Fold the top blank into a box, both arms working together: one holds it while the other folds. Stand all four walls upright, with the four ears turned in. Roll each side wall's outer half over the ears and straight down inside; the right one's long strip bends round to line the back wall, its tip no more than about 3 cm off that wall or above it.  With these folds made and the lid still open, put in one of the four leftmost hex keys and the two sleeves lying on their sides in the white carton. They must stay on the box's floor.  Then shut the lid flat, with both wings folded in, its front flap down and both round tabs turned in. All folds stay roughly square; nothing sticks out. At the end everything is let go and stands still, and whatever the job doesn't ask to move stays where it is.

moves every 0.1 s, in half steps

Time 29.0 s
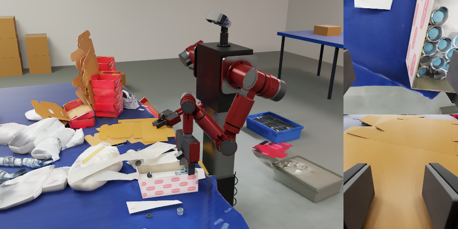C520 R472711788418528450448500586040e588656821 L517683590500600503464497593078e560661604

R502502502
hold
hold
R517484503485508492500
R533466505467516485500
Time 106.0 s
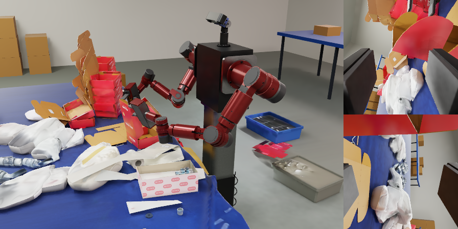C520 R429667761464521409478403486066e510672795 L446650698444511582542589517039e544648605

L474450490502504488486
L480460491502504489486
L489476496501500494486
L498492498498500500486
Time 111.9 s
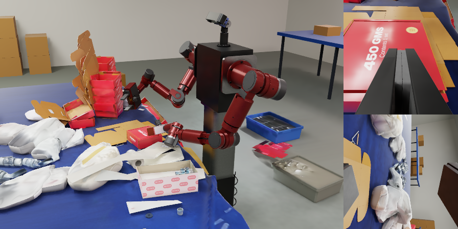C520 R429667761464521409478403486066e510672795 L474692723454541579586498551004e554662619

L525446417498500502511e533510426
L526448409498500502515e546518436
L526448409500498500512
L522458422500498500510
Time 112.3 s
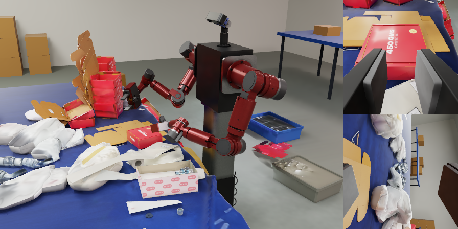C520 R429667761464521409478403486066e510672795 L480681705454541579586499551025e560663604

L516466435498500502507e530502459
L508484464e520506487
L499496492
hold
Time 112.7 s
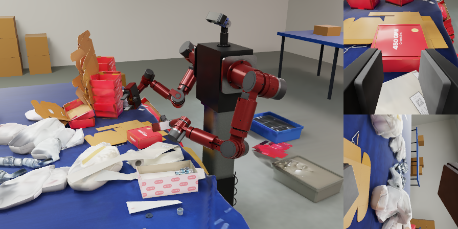C520 R429667761464521409478403486066e510672795 L482678699454541578586500551030e563663599

hold
hold
hold
hold
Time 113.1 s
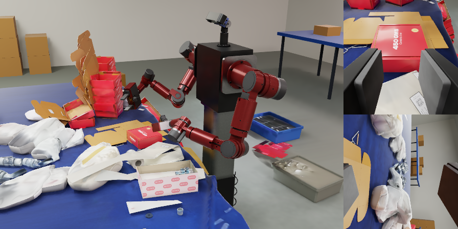C520 R429667761464521409478403486066e510672795 L482678699454541578586500551030e563663599

hold
hold
hold
hold
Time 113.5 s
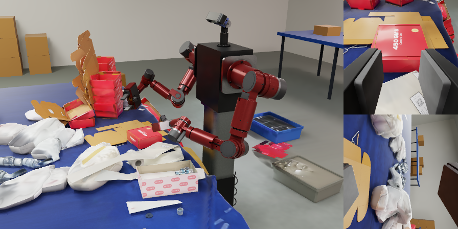C520 R429667761464521409478403486066e510672795 L481678699453541578586500551030e563663599

hold
hold
hold
hold
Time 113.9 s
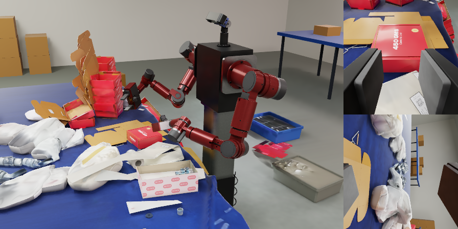C520 R429667761464521409478403486066e510672795 L481678699453541578586500551030e563663599

done
